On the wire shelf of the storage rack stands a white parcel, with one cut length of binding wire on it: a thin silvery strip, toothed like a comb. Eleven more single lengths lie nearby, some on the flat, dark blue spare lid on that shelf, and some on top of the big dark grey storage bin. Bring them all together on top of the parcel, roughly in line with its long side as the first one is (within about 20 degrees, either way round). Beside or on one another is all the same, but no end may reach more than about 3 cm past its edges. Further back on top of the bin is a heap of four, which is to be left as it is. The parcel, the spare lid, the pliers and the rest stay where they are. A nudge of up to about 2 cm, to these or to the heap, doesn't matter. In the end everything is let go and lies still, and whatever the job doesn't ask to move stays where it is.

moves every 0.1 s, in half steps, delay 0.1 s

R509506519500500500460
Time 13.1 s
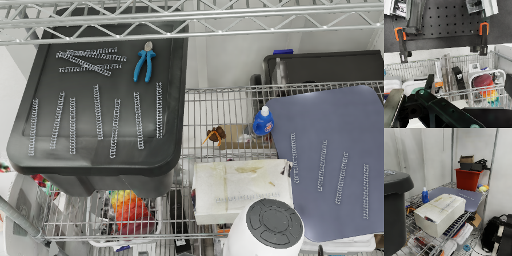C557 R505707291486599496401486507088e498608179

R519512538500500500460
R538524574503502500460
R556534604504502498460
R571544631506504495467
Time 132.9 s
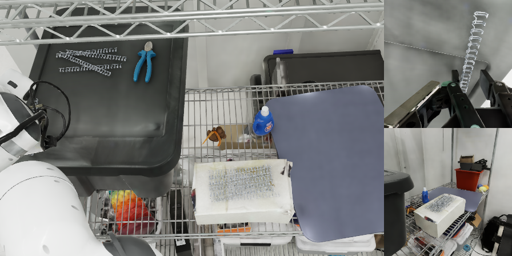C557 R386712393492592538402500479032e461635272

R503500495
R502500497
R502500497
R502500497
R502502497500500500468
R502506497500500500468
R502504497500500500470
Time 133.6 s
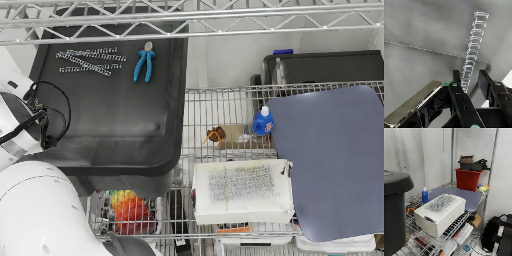C557 R386712393492592538402500479024e461635272

R502504497500500500481
R502502497500500500488
R501502496500500500488
R502478497500500500488
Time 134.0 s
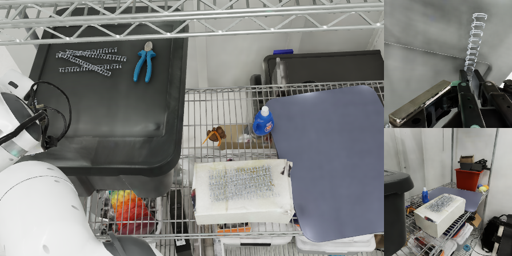C557 R386712393492592538402500479012e461635272

R503454495
R537426489500494500490
R569404485500488500490
R621420475500478500490
R661446462497470500490
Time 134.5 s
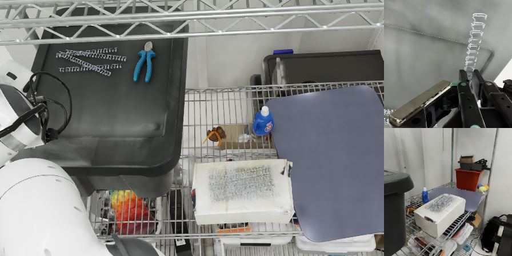C557 R391703394492592539403502477012e464630269

R681476449495462504490
R684492444498456506490
R682500440500452507490
R678498440501450506490
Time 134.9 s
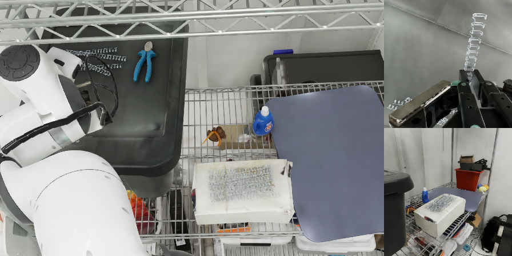C557 R419698391487593535408502462012e478618262

R675494440504450505490
R671490445505452506490
R670488451507452507490
R669488455508452506490
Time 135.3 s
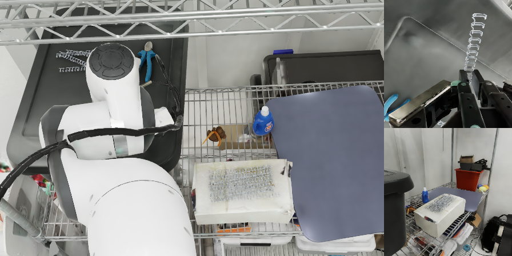C557 R448700384479593529419500442012e490610254

R668488457507452505490
R667486459505452503490
R664484462504452505490
R666484466505452506490
